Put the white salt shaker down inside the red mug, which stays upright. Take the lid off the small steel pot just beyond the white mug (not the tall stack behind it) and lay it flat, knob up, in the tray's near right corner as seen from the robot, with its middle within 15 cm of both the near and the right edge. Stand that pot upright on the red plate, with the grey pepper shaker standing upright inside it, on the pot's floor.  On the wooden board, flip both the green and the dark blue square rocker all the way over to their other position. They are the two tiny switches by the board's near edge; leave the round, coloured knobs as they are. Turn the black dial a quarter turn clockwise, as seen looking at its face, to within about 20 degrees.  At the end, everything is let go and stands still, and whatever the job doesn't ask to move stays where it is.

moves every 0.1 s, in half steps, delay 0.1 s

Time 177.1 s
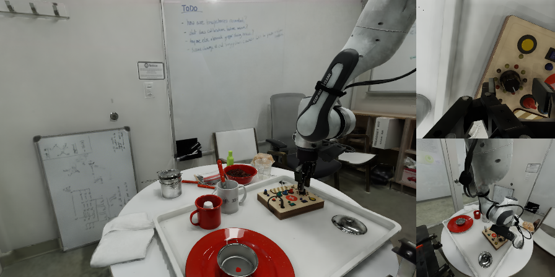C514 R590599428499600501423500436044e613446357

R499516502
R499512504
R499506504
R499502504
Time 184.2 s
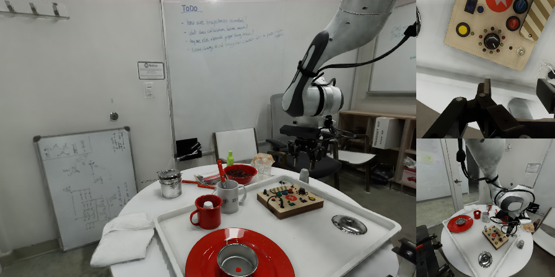C514 R595582441499600500436500577057e600441353

R551520593501494496509
R545522587501492496509
R540522578501492498507
R533520567501492498500
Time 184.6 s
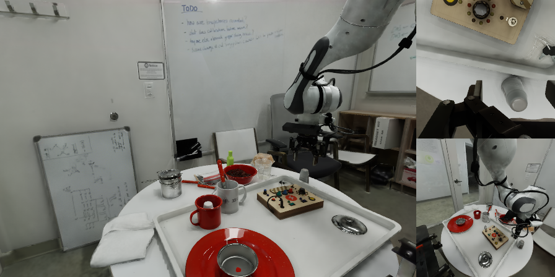C514 R601582452499600499437500577071e604448356

R527518554501492496500
R523516547501492496505
R521514542501494496505
R522514537501494496500
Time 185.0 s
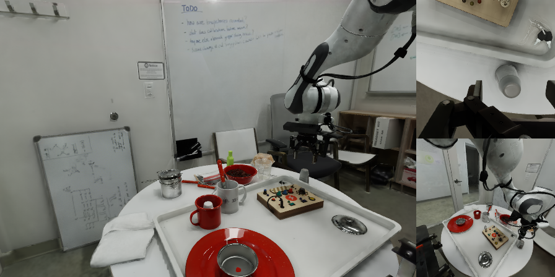C514 R604583458499600499436500577071e606453359

R523514533501494496500
R524514530501494496500
R524514530501494496500
R521514527501494496500
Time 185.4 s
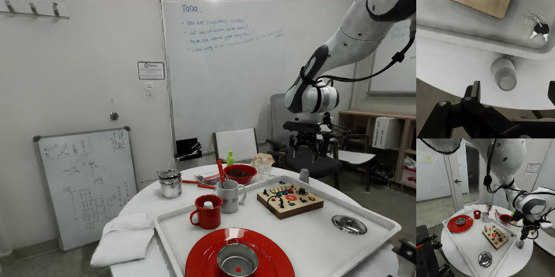C514 R605583461498600499436500577075e607456360

R517514522501492496500
R516514518501492496500
R514512512501492496500
R514512510501494496500
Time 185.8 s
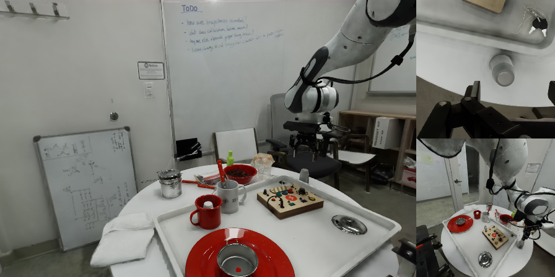C514 R606583463498600499436500577075e607458361

R514512510501494496500
R513512509501494496500
R513510509501494498500
R508508506
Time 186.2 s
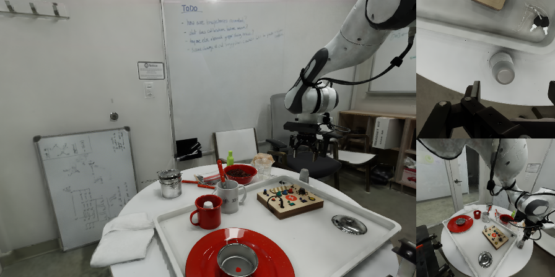C514 R607584464500600499435500576075e607460361

R506504505
hold
hold
hold
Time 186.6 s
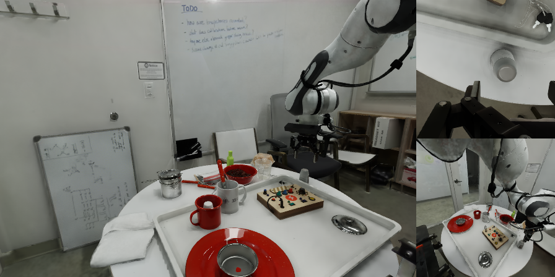C514 R608585465500600499434500575075e608461361

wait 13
R499520496
R501540496
R501560498
R501572502
R500562506
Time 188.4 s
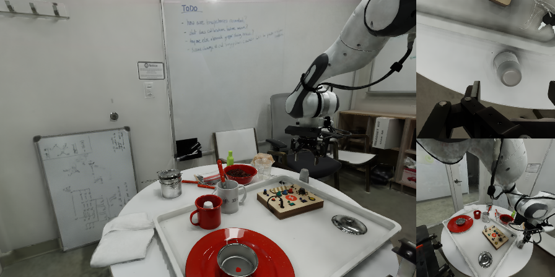C514 R608589463501600498434502575075e608463362

R498554513502500501494
R495546518502500501494
R494540521
R496532520
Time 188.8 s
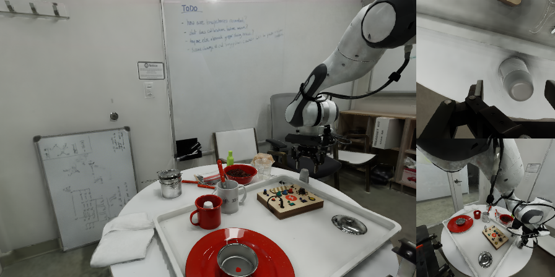C514 R609597462502600498434503575069e608468363

R497530518505502503495
R497526518505502503495
R497526518
R496528516
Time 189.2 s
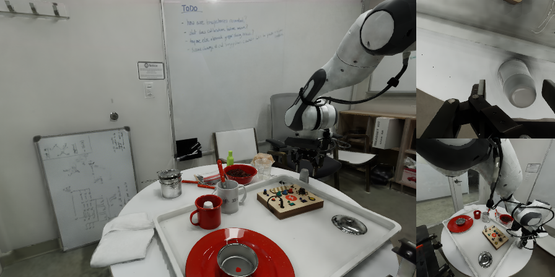C514 R609600462502600498433503574064e608471363

R496528516
R496526516
R495520516503504503500
R495514516503504503500
